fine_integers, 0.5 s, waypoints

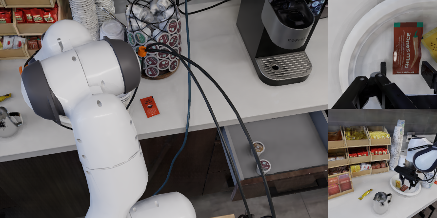R 576 174 12, -1 0 -100, 95 32 -1, 56. Camera -212 -27 1107, 55 -8 -83, -14 -99 0
57642,17392,1153,-18353,-25432,40,5586

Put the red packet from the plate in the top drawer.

57633,17380,1228,-18366,-25447,0,245
